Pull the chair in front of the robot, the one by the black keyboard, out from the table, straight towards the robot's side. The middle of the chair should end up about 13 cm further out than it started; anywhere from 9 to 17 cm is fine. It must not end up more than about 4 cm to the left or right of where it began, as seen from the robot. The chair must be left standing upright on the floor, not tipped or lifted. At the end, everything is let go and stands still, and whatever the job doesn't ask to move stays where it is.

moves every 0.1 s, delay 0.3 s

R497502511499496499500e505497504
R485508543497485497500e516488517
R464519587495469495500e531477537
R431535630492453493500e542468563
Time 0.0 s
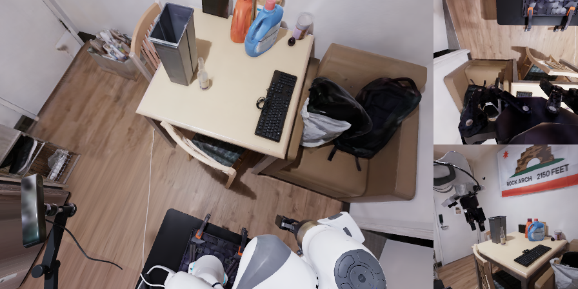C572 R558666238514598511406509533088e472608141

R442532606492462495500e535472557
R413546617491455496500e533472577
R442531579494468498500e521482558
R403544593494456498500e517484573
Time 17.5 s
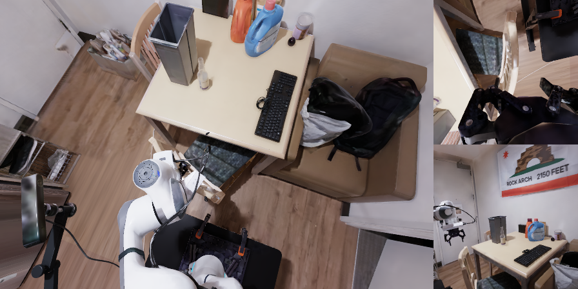C572 R458710279506599508442510419088e488598169

R500501502
hold
hold
hold
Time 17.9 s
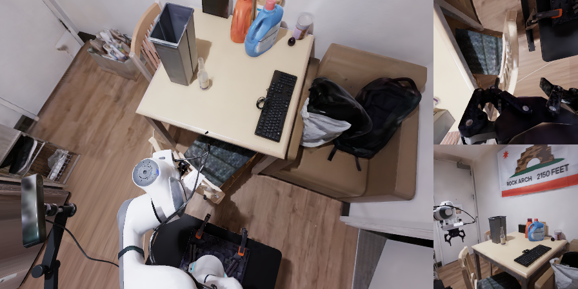C572 R457710280506600508442510419088e487598170

hold
hold
hold
hold
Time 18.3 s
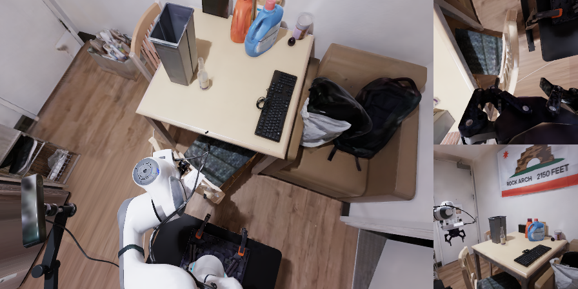C572 R457710280506600507442509419088e487598170

hold
hold
hold
hold
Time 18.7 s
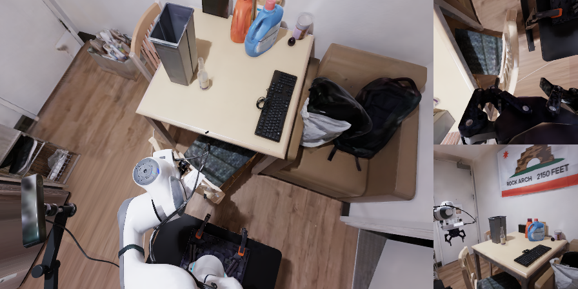C572 R457710280506600507441509420088e488598170

hold
hold
hold
hold
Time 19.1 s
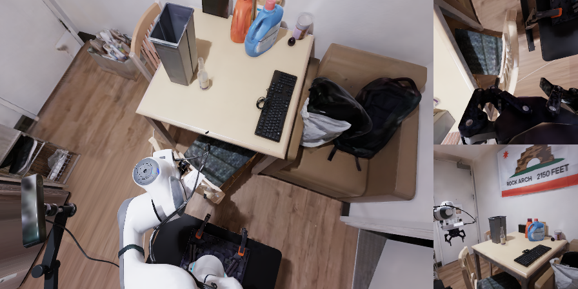C572 R457710280506600507441509420088e488598170

hold
hold
hold
hold
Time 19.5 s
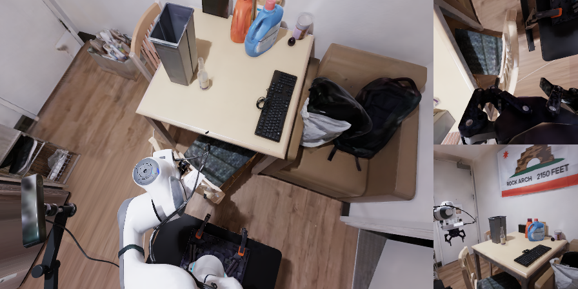C572 R457710280506600507441509420088e488598170

done
